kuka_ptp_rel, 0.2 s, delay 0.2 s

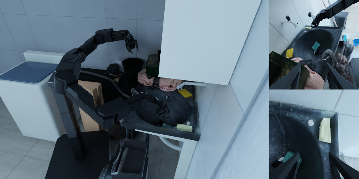R joints -72 45 78 -78 -77 -45 36, 650 -363 82, 76 -20 -61, -22 -97 5, 56. L joints 109 -51 -98 75 82 -59 -16, 497 171 325, 23 -88 -42, -95 -10 -31, 50. Camera 316 -1114 826, 11 82 -56, 99 -14 0

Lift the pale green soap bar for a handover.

R: PTP_REL {A1 0.69, A2 -0.96, A3 -1.27, A4 4.31, A5 -0.75, A6 1.83, A7 -1.49}
R: GRIP(57.0)
L: GRIP(50.1)
